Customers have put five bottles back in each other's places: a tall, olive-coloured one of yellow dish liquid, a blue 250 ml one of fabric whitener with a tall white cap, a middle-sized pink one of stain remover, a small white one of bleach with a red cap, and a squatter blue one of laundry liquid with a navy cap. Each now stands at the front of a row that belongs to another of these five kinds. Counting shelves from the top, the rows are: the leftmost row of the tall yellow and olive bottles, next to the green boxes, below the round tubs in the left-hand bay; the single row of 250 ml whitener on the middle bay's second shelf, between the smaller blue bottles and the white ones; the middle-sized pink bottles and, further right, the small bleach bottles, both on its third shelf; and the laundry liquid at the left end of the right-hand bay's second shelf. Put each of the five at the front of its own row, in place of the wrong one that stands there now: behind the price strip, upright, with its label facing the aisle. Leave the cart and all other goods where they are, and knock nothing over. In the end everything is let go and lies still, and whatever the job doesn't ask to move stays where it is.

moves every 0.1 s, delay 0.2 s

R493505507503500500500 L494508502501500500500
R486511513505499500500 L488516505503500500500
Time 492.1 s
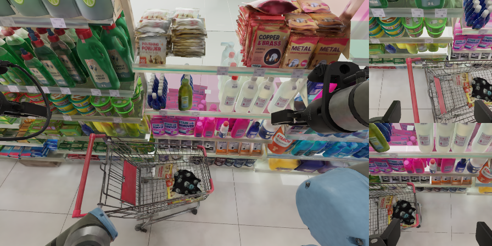C554 R573604323501587549600502495087 L393605330502588547600500495087

R471522528510498500500 L475533510506500500500
R462529537513498501500 L466544513508501500500
R451536546517498501500 L457556516509501500500
R449538548518498501500 L455559518510501500500
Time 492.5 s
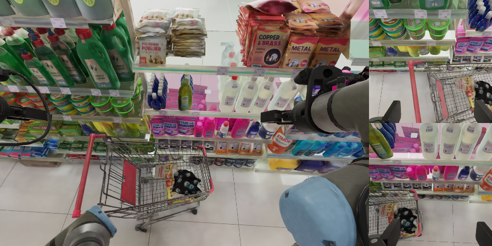C554 R565610331500581558600502497087 L386616333503585552600500495087

R447540549519497500500 L454561518510500499500
R448540549518497501500 L454561518511500499500
R448540549518497501500 L453561518510500499500
R448540550518498501500 L453562518510501500500
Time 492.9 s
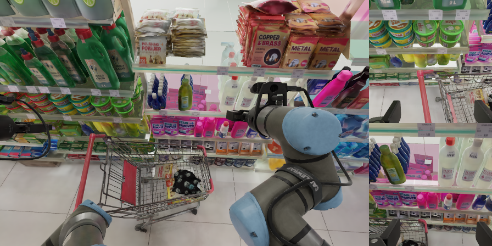C554 R547624350498565576600503501087 L370637340504578562600499494087

R448540549519498500500 L453562518510501500500
R447540549518497500500 L454562517511501500500
R448540549518497500500 L454562518511501499500
R448540549518497500500 L454562518510501499500
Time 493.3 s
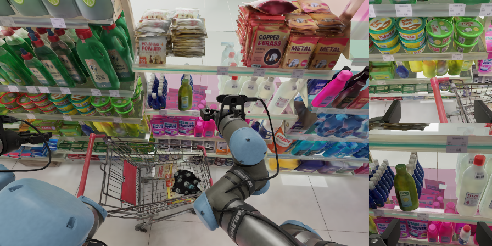C554 R529637369495546589600503504087 L353660348505569572600500493087

R450538547518498500500 L454562518510500499500
R453536544517498500500 L454562518510500500500
R464528533512498500500 L455562519512500500500
R475520523508498500500 L456563521513501499500
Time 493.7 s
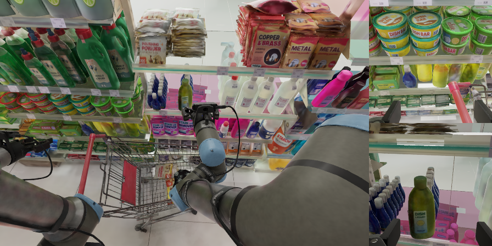C554 R511651387492524597600501508087 L337682355506559581600499492087

R488509511504499500500 L460564524515501499500
R495505505 L462565527516501499500
L467565531513501499500
L469566532510501499500
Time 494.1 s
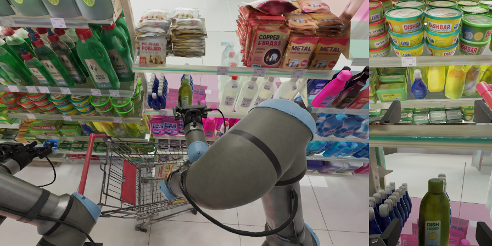C554 R505656393491517598600500510087 L322705364508543590600500491087

L474565537508501500500
L478566539508500500500
L484565543508500499500
L487564544509501499500
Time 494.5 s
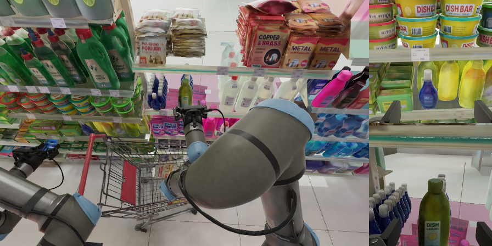C554 R505656393491517598600500510087 L312728377509532594600500490087

L493559545509501499500
L496555544509501500500
L501541534506500500500
L501530524505500500500
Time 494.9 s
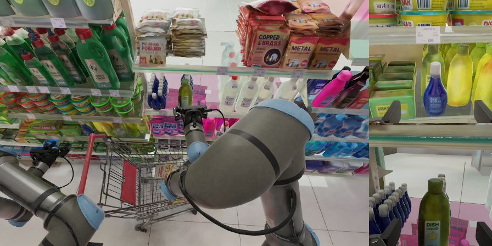C554 R505656393491517598600500510087 L309750394510522597599500489087

L501514511
L500507505
hold
hold
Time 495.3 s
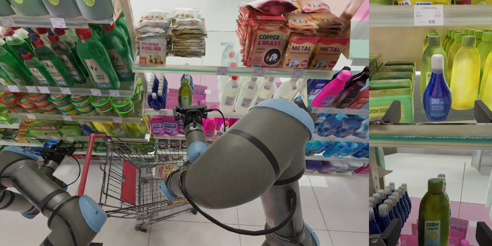C554 R505656393491517598600500510087 L309757400510517598599500490087

hold
R499501510500499500469 L502502510500501500463
R498502519500497500469 L503502520500501500463
R497503539500494500469 L506504540500501500465
R496504551500491500488 L508505552500501499482
